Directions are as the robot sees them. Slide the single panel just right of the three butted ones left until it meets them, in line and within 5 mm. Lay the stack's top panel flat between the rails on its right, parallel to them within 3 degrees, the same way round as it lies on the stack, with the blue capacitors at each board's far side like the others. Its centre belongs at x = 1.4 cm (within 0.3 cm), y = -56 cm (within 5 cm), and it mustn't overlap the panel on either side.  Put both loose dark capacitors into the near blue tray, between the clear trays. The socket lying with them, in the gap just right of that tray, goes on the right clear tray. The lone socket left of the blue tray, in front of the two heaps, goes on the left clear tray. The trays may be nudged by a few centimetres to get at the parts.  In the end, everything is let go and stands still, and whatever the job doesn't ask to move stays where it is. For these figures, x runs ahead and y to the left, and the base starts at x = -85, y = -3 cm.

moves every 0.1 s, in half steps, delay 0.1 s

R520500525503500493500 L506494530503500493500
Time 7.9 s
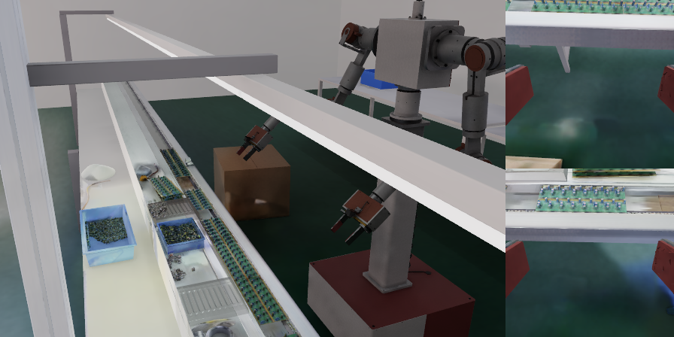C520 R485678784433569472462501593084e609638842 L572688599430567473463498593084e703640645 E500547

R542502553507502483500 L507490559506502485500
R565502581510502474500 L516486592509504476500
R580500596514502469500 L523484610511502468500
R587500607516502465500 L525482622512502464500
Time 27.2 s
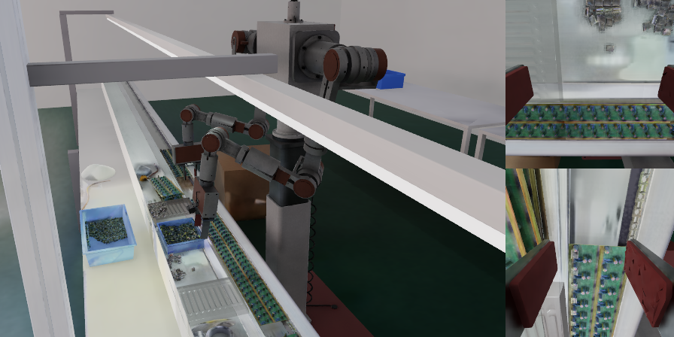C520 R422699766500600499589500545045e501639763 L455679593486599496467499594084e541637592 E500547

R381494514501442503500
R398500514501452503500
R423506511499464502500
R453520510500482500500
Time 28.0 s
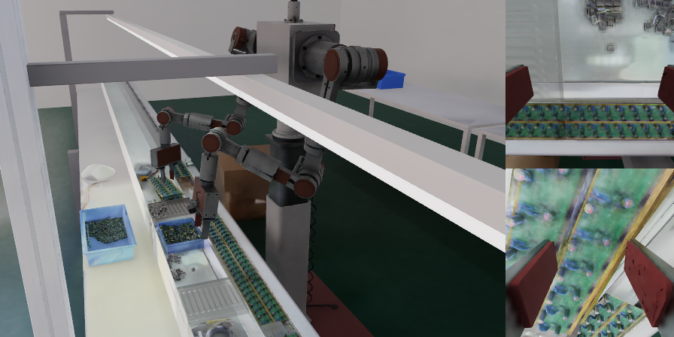C520 R397703768500600499562501579045e478637773 L456679593486599496466499594084e541637592 E500547

hold
R503512497
R509524495501500498500
R501522498
R491516501500500500500
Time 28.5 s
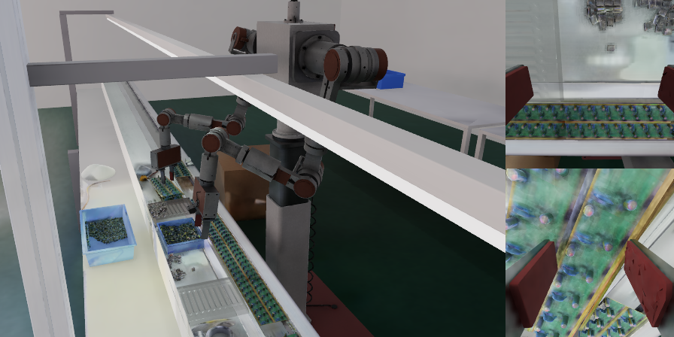C520 R397706769500600500562500579045e478637773 L456679593486599496466499594084e541637592 E500547

R496514500
R501516498
R503510499
hold
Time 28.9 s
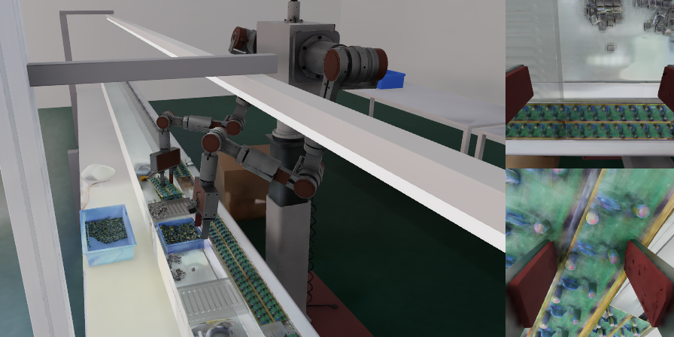C520 R396708769500600500562501579045e477637773 L456679593486599496466499594084e541637592 E500547

R500500500500500500460
R500500500500500500460
R500500500500500500469
R500500500500500500469
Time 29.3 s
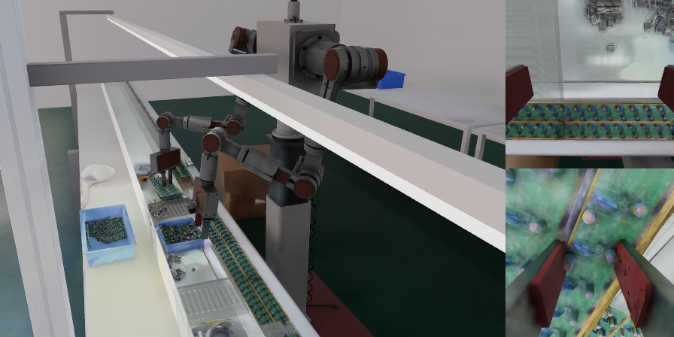C520 R396709769500600500562501579032e477637773 L456679593486599496466499594084e541637592 E500547

R500500500500500500469
R497484503
R494466504501502503490
R497466503
R500474500
R501486498
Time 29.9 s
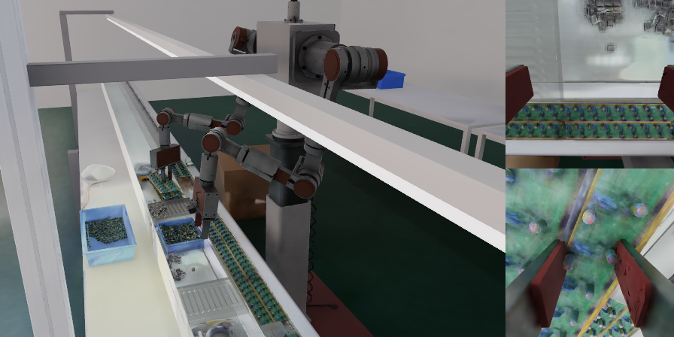C520 R396703768499600500562501579031e477637773 L456679593486599496466499594084e541637592 E500547

hold
hold
hold
R519502523499502497490
R541502544500504496490
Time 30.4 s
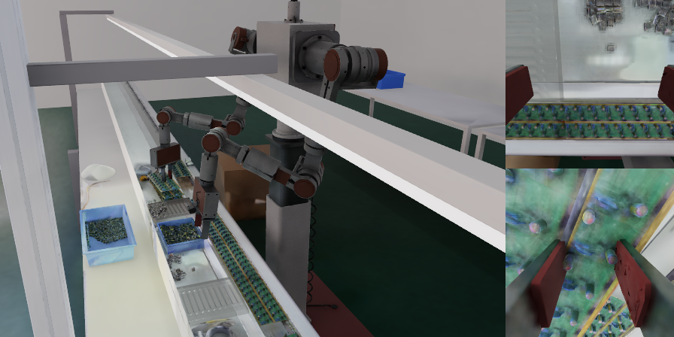C520 R396702769499600500562501578031e478637773 L456679593486599496466499594084e541637592 E500547

R560502567502506494490
R569500577504506495490
R571498582504508495490
R571498582502508494490
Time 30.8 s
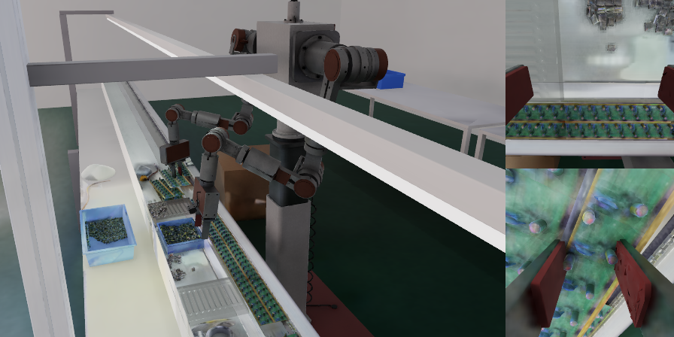C520 R408702782502600501566498576031e487638781 L456679592486599496466499594084e541637592 E500547

R567500576502508494490
R561502569502508494490
R542524547501506496490
R526544526
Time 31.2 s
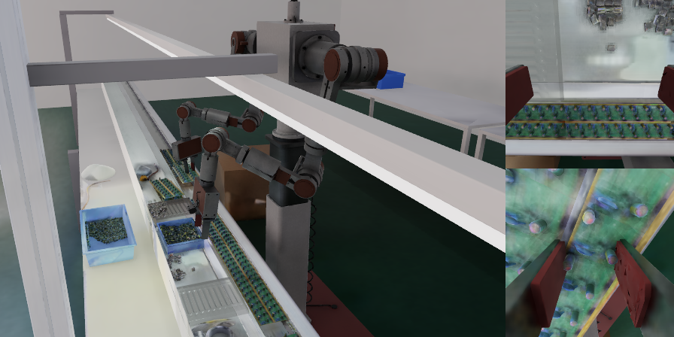C520 R421703798506600503570494571031e496637788 L456679593486599496466499594084e541637592 E500547

R510552508
R498554499
R494548498
R495540496
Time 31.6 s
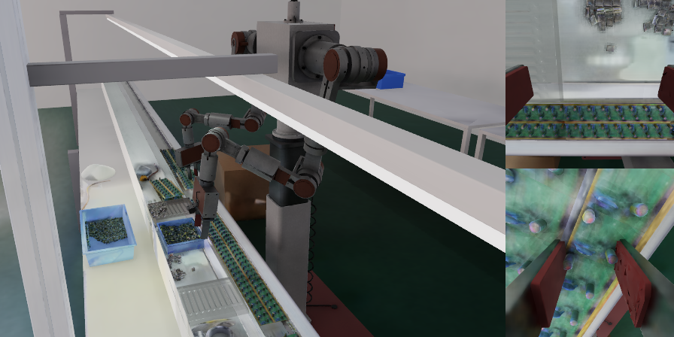C520 R423713801507600503571493570031e499637789 L455679593486599496467499594084e541637592 E500547

R497522497
R500506500
hold
hold
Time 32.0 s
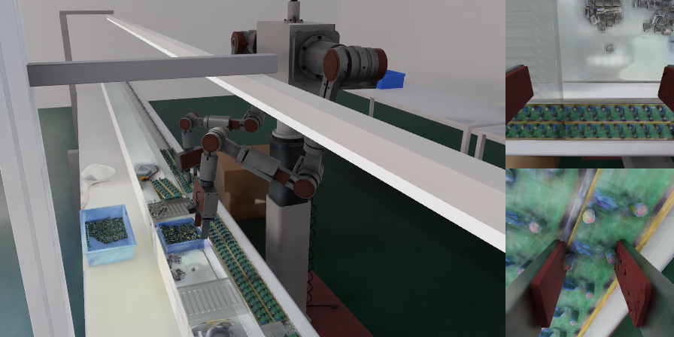C520 R423717800507600503571493570031e498638788 L455679593486599496467499594084e541637592 E500547

R506508500
R512518503
R504516501
R494510498
R492504499
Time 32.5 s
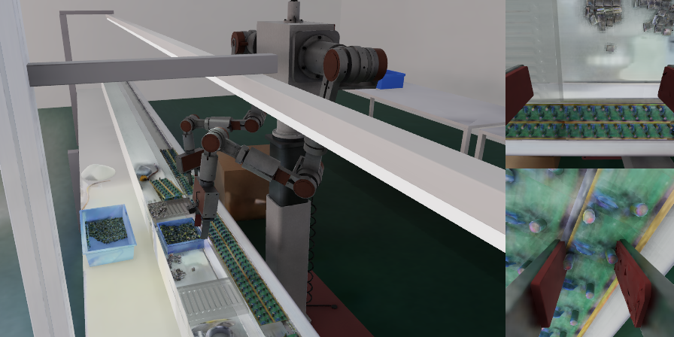C520 R424720800507600503571493570031e499638788 L455679593486599496467499594084e541637592 E500547

R494500500
R493500502
R493500502
R498502499500500504490
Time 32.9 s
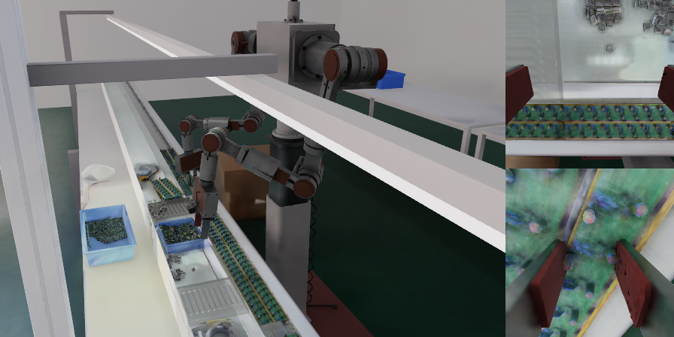C520 R422721800507600502571494570031e498638787 L455679593486599496467499594084e541637592 E500547

R503506497497500507490
R504508500497500507490
R504506501497500507490
R504506501497500507490
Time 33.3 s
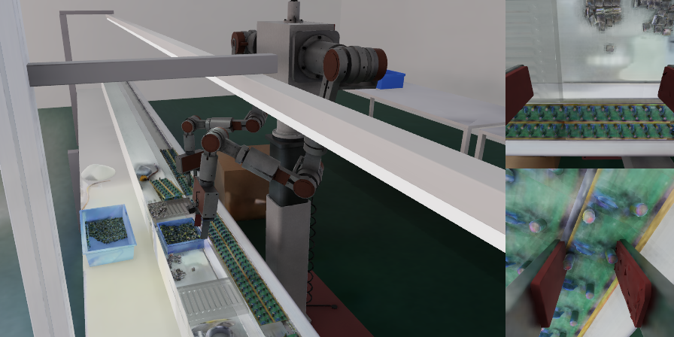C520 R422721800502600502571498570031e501638787 L455679593486599496467499594084e541637592 E500547

R504506501498500506490
R504504500
hold
R502500501500500500514
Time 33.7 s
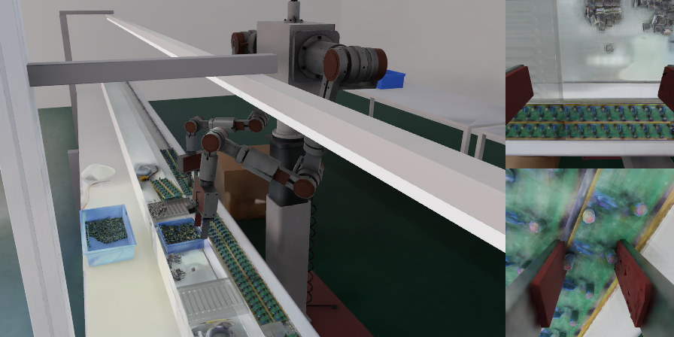C520 R422722800498600500571501570031e504637788 L455679593486599496467499594084e541637592 E500547

R500500500500500500509
R500502500500500500505
hold
hold
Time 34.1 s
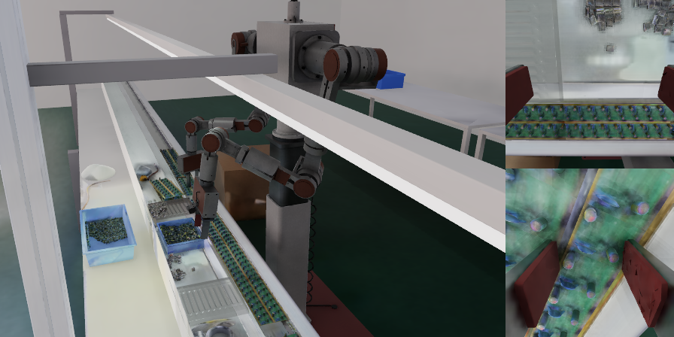C520 R422722800498600500571501570042e504637788 L455679593486599496467499594084e541637592 E500547

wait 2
R501476503
R500454506
R500456504
R501464503
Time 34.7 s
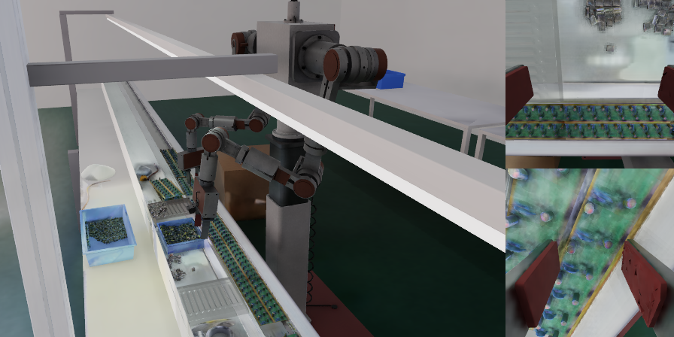C520 R423717800498600500570501571041e505637788 L455679593486599496467499594084e541637592 E500547

R500482500
R500496500
hold
hold
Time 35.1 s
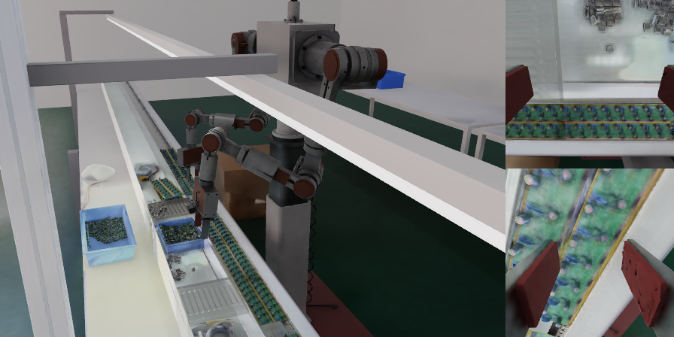C520 R423713800498600500570501571041e505637789 L455679593486599496467499594084e541637592 E500547

R500472496
R497446492
R493442469500502500500
R491446447
R484466419500506500500
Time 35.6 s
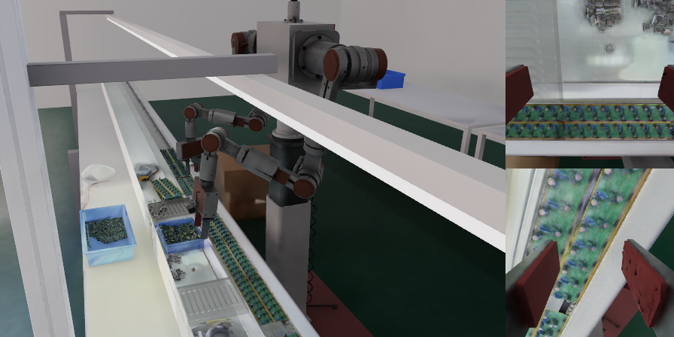C520 R422703797498600500572501570041e503637787 L455679593486599496467499594084e541637592 E500547

R482484398500512500500
R479492382500512500500
R479496378500510500500
R478498375498510499500
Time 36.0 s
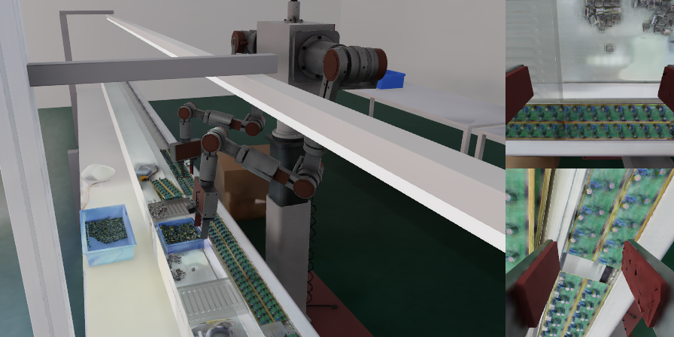C520 R418699775499600501577501564041e499639774 L455679593486599496467499594084e541637592 E500547

R477498377497510501500
R478498380499510502495
R478496380500510500495
R478496375500510500500
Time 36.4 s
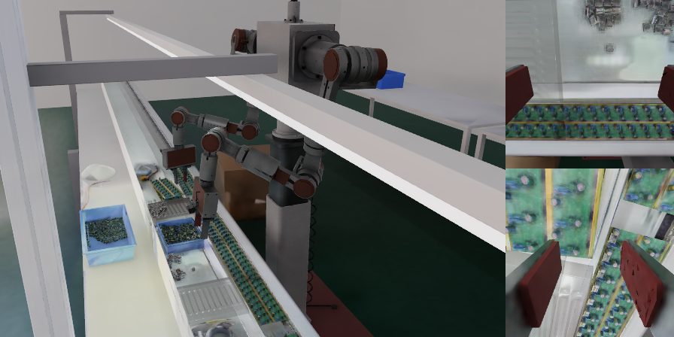C520 R414699750499600500582501557038e494639757 L455679593486599496467499594084e541637592 E500547

R478496375500510500500
R478496375500510500500
R478494375499510502500
R478494375497510501495e465480448
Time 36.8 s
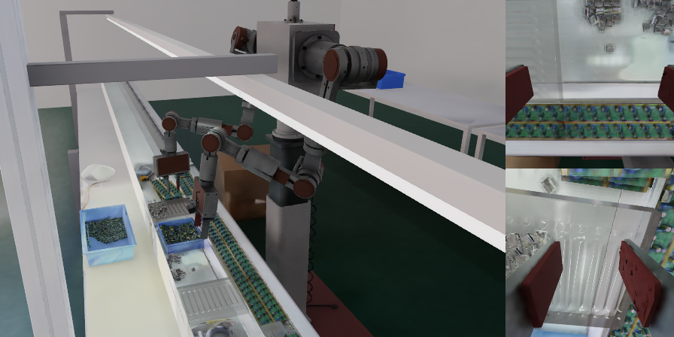C520 R410699724499600500587501549038e489635741 L455679593486599496467499594084e541637592 E500547

R478494375498510499495e457478455
R477494377500510500500
R477494377500510500500
R479494378500510500500
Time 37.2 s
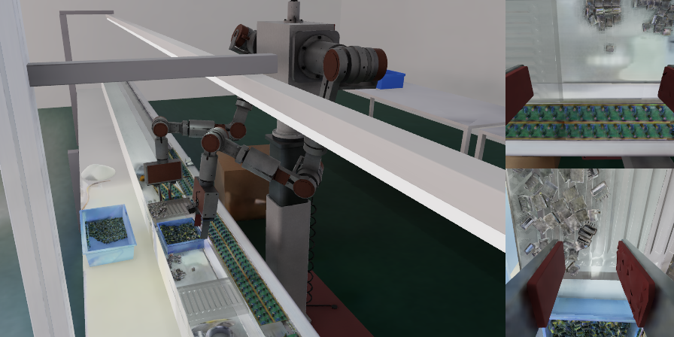C520 R405698698500600500591500541034e481630729 L455679593486599496467499594084e541637592 E500547

R478494380499510502500e445464459
R482500398499508502495e443470476
R484506419498506499495
R484518453
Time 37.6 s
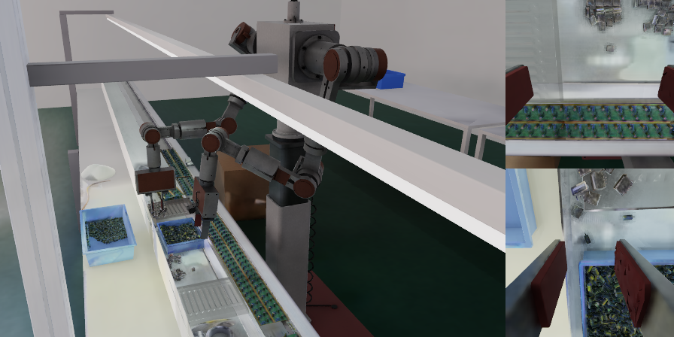C520 R402699675500600500594500535031e471623720 L455679593486599496467499594084e541637592 E500547

R487528478
R494520493
R496504499e490502509
Re492504510
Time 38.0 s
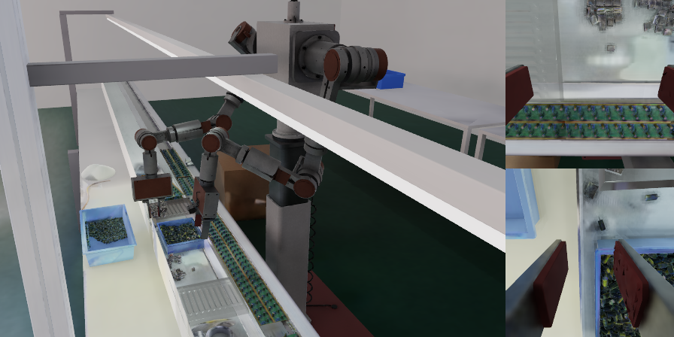C520 R400702669500600499594501534030e466620717 L456679593486599496466499594084e541637592 E500547

hold
hold
hold
R526500510502498501500
R553500519500494500500
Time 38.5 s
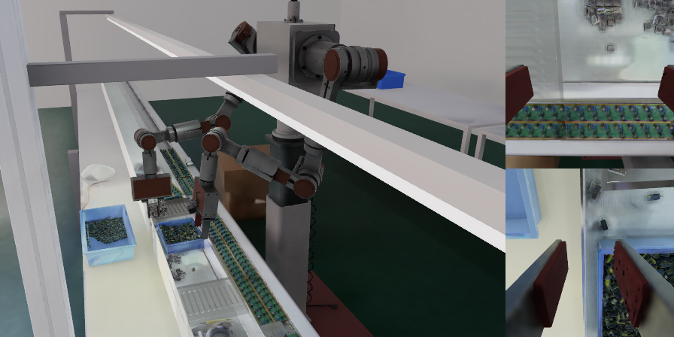C520 R400702670499600499594501534030e467621719 L456679593486599496466499594084e541637592 E500547

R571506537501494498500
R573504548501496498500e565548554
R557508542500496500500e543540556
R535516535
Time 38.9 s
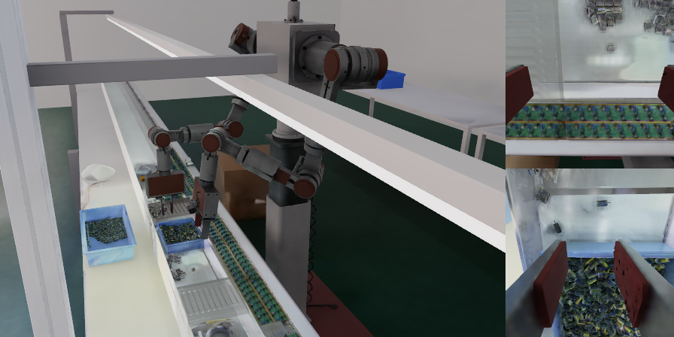C520 R413702676500600499593501538030e479628725 L456679592486599496466499594084e541637592 E500547

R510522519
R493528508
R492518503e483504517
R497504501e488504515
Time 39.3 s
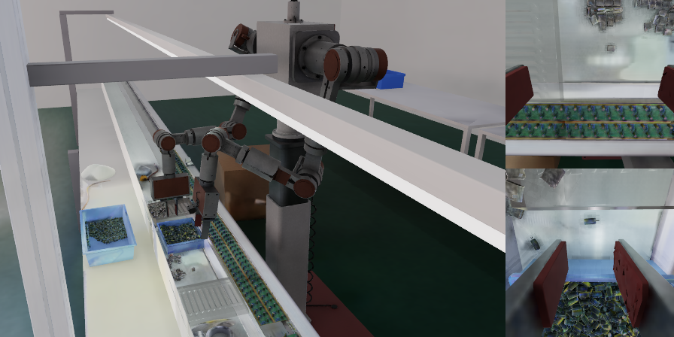C520 R416707680500600499592501538030e481631730 L456679593486599496466499594084e541637592 E500547

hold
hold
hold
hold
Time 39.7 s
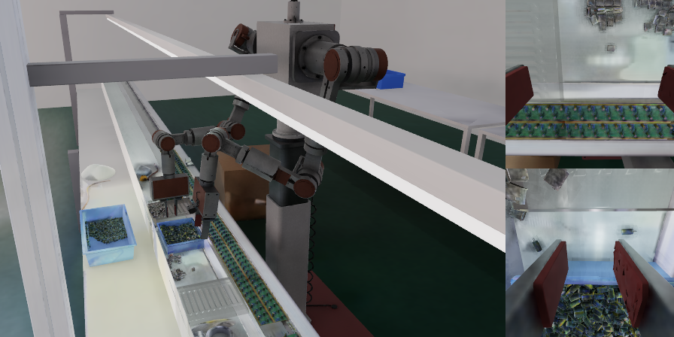C520 R415707680499600499592501538030e480632731 L456679593486599496466499594084e541637592 E500547

R517502507
R536504512
R541504516
R537504515e521514528
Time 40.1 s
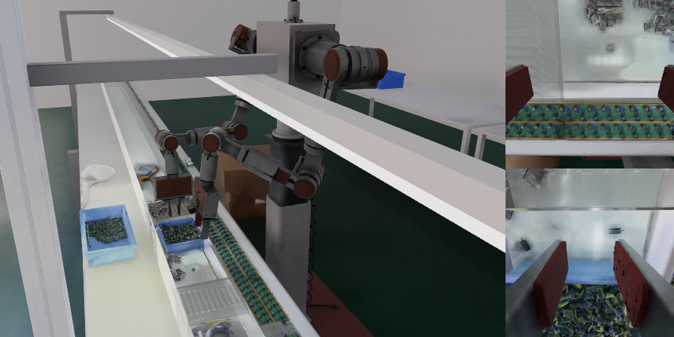C520 R419707682499600499592501538030e484633733 L456679592486599496466499594084e541637592 E500547

R533504513e514514529
R530502516
R519512507
R509522499
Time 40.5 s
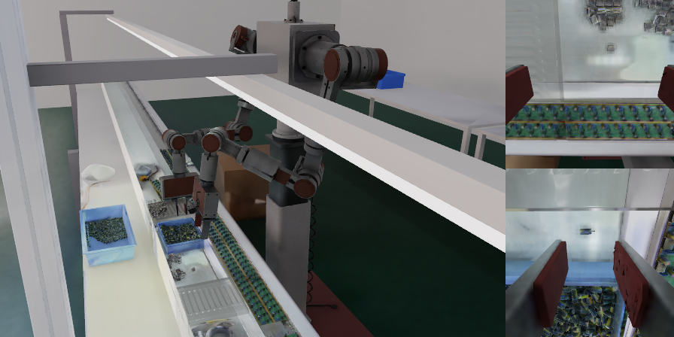C520 R425708684499600499592501538030e488635738 L456679592486599496466499594084e541637592 E500547

R496528500
R487532501e475502514
R488532502e476502516
R491530505
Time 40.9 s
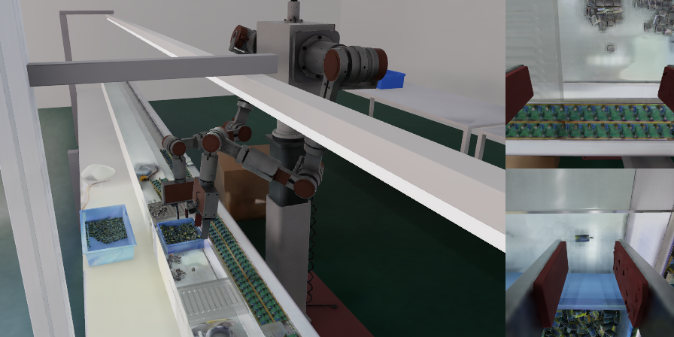C520 R425714684500600499592501538030e486636739 L456679592486599496466499594084e541637592 E500547

R497524503
R500518500
R500508500
hold
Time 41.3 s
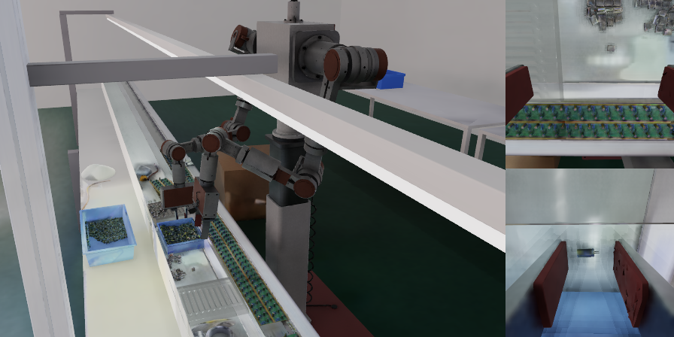C520 R424719685500600499592501538030e485636740 L456679592486599496466499594084e541637592 E500547

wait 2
R500504500
R500508500
R500508500
R500506500
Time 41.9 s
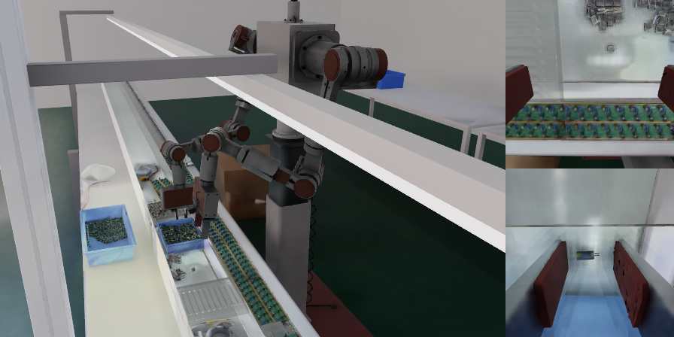C520 R424720685500600499592501538030e485636740 L456679592486599496466499594084e541637592 E500547

R500504500500500500470
R500502500500500500470
R500500500500500500488
R500500500500500500488
